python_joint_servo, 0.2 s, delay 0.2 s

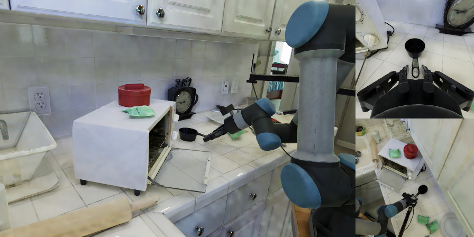R joints -235 -74 143 -196 -55 -36, 493 -219 37, 76 -8 -65, -10 -99 0, 38. Camera 242 752 440, 37 -88 -31, -91 -41 7
arm.servo_j([-4.095, -1.293, 2.488, -3.428, -0.963, -0.634])
arm.gripper.move(0.038)

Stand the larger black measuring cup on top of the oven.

arm.servo_j([-4.096, -1.510, 2.554, -3.287, -0.945, -0.636])
